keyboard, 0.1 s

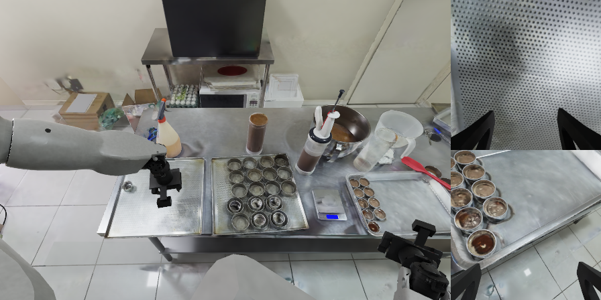R 556 726 211, 47 63 62, 86 -15 -49, 89. L -208 744 401, 2 100 0, -99 2 -16, 58. Base. Head 31 51. Camera 825, 0 78 63, 100 0 0

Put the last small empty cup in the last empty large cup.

L> a27 w8
